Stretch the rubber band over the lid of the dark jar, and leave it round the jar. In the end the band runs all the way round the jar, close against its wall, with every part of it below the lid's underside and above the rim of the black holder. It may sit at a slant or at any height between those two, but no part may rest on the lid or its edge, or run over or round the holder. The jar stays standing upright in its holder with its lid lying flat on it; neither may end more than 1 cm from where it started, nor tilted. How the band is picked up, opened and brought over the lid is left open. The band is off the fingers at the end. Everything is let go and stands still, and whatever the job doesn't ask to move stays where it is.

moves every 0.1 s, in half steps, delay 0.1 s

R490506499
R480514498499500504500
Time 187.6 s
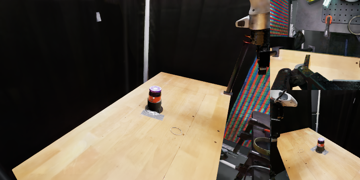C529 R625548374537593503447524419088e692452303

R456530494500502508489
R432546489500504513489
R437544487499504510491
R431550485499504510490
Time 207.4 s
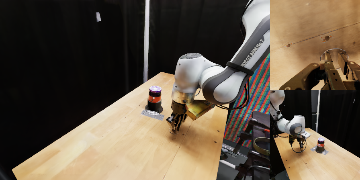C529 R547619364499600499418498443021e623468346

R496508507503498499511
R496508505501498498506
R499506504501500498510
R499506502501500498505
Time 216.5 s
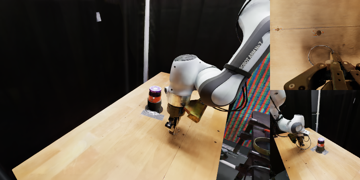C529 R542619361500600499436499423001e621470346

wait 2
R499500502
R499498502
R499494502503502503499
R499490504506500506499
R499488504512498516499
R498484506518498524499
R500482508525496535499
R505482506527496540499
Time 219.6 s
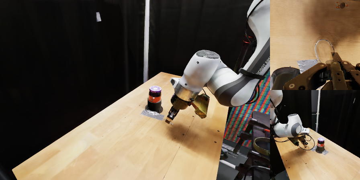C529 R540612375472595515450499414001e625466345

R543476564511476518499
R536482559509478518499
R524486537505484512499
R521494534505486510499
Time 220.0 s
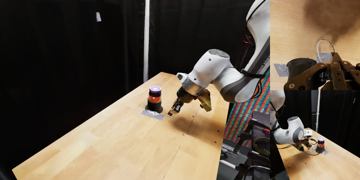C529 R544610385463592516457499410001e626467348

R515498532504486508499
R514498529504486508499
R511498531504488508499
R506496527504490508499
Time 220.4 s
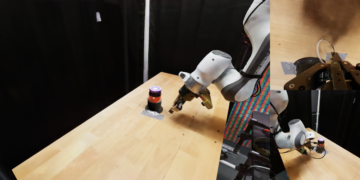C529 R546611390459590516462499407001e627468352

R502494521504490508499
R498494518505490506499
R497494518505492506499
R498494518505492506499
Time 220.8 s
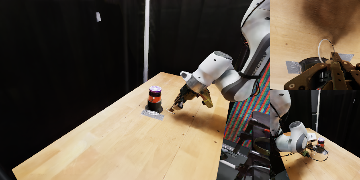C529 R548612394456588515465499406001e627470356

R498494520505492506499
R499492516503492503499
R500492513503494503499
R498490508
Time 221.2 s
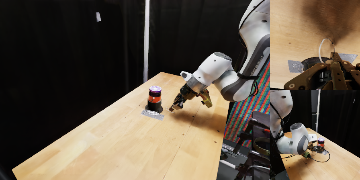C529 R548612397454587515467499405001e626471358

R496490501
R494490498
R494488498
R496490499
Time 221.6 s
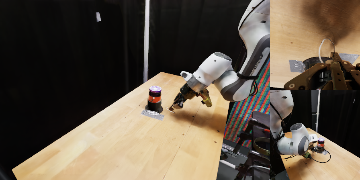C529 R548612397453587515468499405001e626471358

R498490499
R500492500
R502492501
R502494501
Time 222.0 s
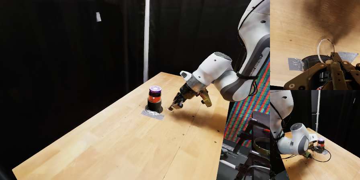C529 R547612397453587515469500405001e626471358

R504494501
R504494501
R504496499
R505498497
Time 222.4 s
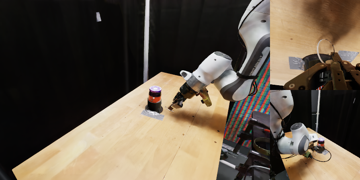C529 R547611397452586515469500405001e627471358

R505500497
R506502495
R506502495
R505502497
hold
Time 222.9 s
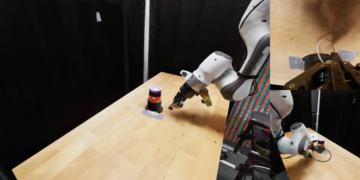C529 R547611397452587515469500405001e627471358

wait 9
R498502499
R496504499
R494508498
R492514498
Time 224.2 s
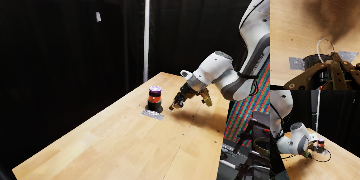C529 R548611397453587515469500405001e627471358

R490520499
R487526500
R485530502
R484534505
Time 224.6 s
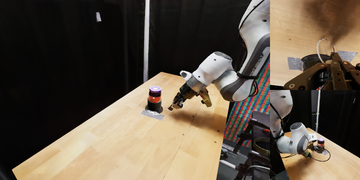C529 R547611396453587515469500405001e626471358

R478530510
R474526515
R469522520
R467520519
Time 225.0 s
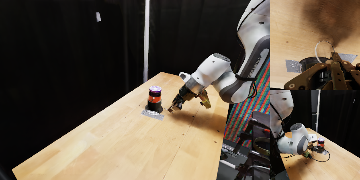C529 R546613396453587515469500405001e625472358

R467518519
R467518517
R470518516
R472518516
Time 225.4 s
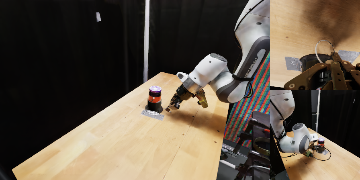C529 R543613397453587516469501405001e624473358

R476518516
R479518514
R481518513
R484518510
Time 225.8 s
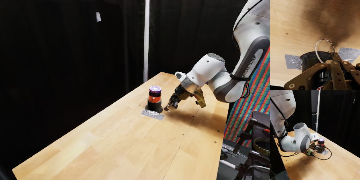C529 R542613398453587516469501405001e624474359

R487518508
R487518508
R487518508
R487518507
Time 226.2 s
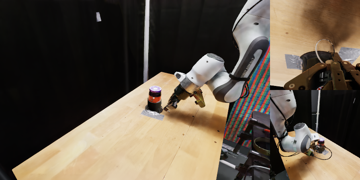C529 R541614398453587516469501405001e624474360

R490514505
R493506502
R496500499
R499494497
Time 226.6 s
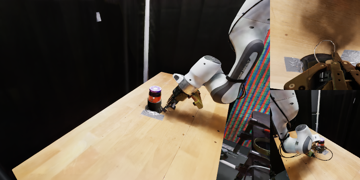C529 R540616399453587515469500405001e623477361

R499494496
R501494496
R501494496
R503496497
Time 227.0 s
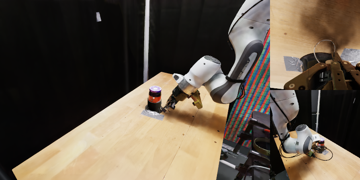C529 R539616399453587515469500405001e623477361

R505496497
R505498497
R505498497
R505498497
R505498497
R505498497
R504498499
R503496499
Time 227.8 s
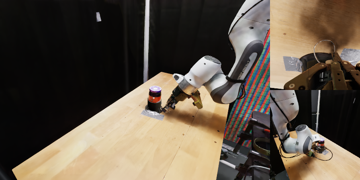C529 R539616399452587515469499405001e623477361

R502496501
R502496501
R502496501
hold
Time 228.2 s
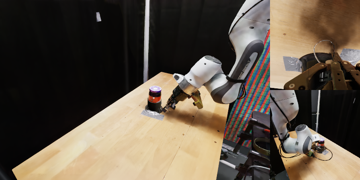C529 R539616399452587515469499405001e623477361

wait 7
R499500502
R499498502
R497496501
R497494503
R494492505
R494494505
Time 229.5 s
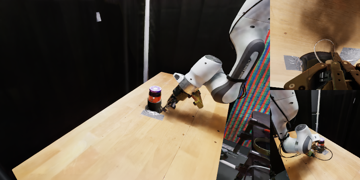C529 R539615399452586515469500405001e623476361

R494496505
R494498505
R494500505
R494500505
R495500503
R493500502499500497514
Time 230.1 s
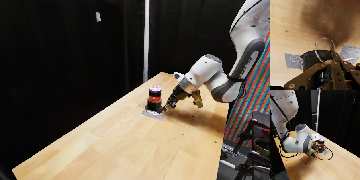C529 R539614400452586516469500405001e623476361

R493500502499500497513
R492500504500500500511
R494498505
R497502503
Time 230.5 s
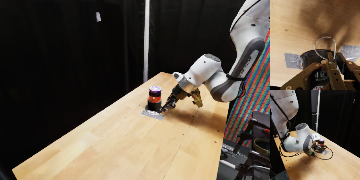C529 R539614400453587515469500405014e624476362

hold
hold
hold
hold
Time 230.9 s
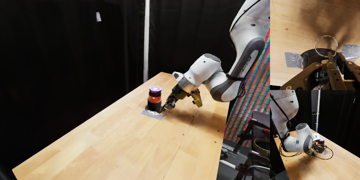C529 R539614400453587515469500405014e624476362

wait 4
R498502499
R499500497
R501494498500500500500
R505490497499500497500
R508486500497500495500
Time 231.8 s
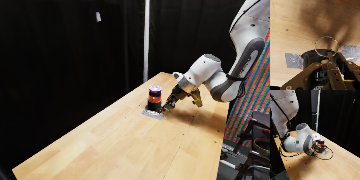C529 R539614400453587515469500405014e624476362

R513482504497500491500
R517480507496500486500
R519476512495500482500
R519474512494500479500
